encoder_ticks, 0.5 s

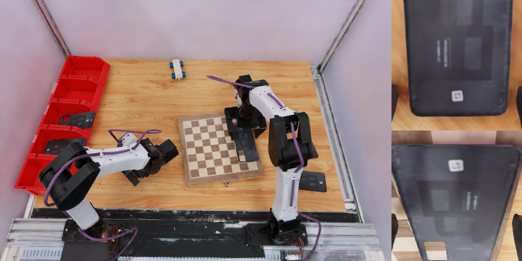R joints 14 120 93 -62 -1 7, 358 -215 45, 2 0 -100, 12 -99 0, 91. L joints -48 96 51 -48 -38 -98, 228 168 21, 42 45 -79, 75 -66 3, 91. Camera -157 -26 992, 49 0 -87, 2 -100 1
2203,3412,3109,1343,2041,2127,91,1507,3139,2626,1501,1614,933,91

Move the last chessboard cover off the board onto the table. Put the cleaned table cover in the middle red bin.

2202,3447,3121,1344,2040,2126,92,1508,3171,2633,1505,1627,937,92
